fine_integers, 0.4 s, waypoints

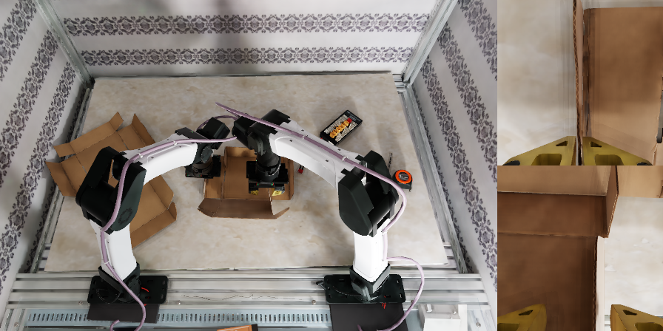R 228 -53 123, -14 4 -99, 0 -100 -4, 34. L 332 123 44, 26 6 -96, -4 -100 -7, 1. Camera -179 -23 966, 50 1 -87, 0 -100 -2
22788,-5293,12326,-30982,23,2237,3430,33222,12292,4390,-30510,680,-3954,90

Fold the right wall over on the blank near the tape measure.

22023,-6679,11346,-31790,-331,2946,0,33232,12266,4390,-30533,151,-4002,0
